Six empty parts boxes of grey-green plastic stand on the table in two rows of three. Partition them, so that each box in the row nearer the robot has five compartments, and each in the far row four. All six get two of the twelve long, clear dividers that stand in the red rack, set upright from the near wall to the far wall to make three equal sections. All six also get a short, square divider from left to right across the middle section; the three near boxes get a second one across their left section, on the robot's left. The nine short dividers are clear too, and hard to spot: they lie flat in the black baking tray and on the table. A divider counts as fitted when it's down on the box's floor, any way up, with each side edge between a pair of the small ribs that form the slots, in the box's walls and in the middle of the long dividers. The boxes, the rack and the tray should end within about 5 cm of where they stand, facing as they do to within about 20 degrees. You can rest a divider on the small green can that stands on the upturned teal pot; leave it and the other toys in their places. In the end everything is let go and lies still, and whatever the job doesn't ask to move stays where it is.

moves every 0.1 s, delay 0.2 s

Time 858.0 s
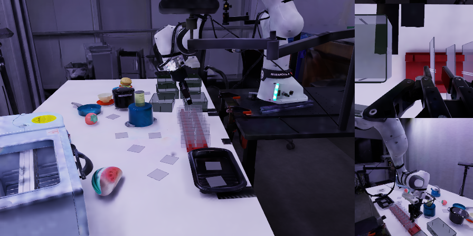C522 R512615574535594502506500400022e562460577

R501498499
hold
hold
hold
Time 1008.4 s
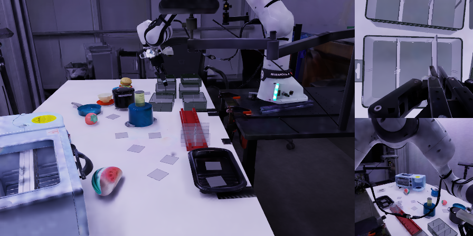C522 R482616651532595499507496400007e545482607

R505498506505501495493
R503499505504500496493
R502500503503500497493
R501501502
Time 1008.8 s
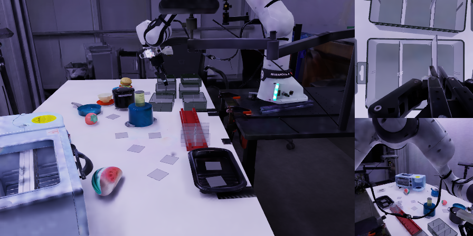C522 R483615652535594501507499400007e544482606

hold
hold
hold
hold
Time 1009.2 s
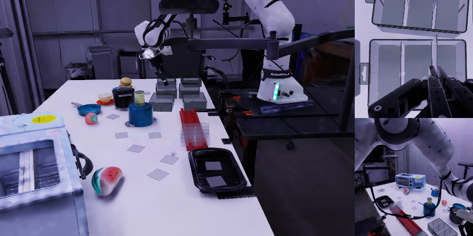C522 R483616653537593503507501400007e543483605

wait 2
R500502499
R499505500
R499507500
R499507499
R499505499
R498504499
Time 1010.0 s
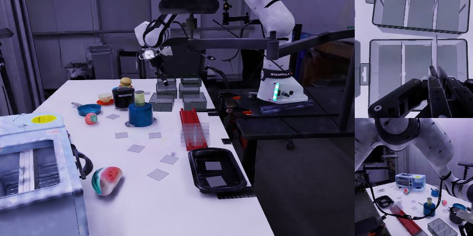C522 R483616653537593503507501400007e543484606

R498504499
R498504499
R498504499
R498504499
R498504499
R498504499
R498504499
R497503499500500502493
R495502498
R495505498
R495508498
R496510498
R496512499
R497509500
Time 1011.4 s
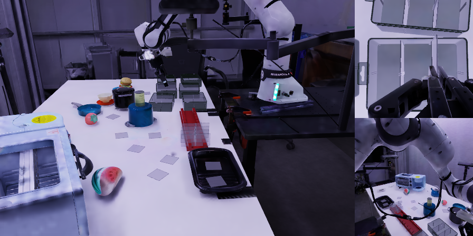C522 R483618652537593503507501400007e542484606

R496507500
R496504500
R496503500
R497504500
